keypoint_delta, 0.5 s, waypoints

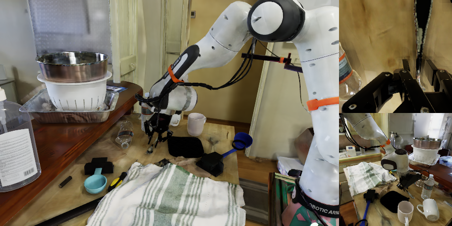R -48 521 864, -28 96 2, 92 27 -29, 25. Camera 539, 2 39 92, 100 -5 0

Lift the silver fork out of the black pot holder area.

R500472499524507491478493506
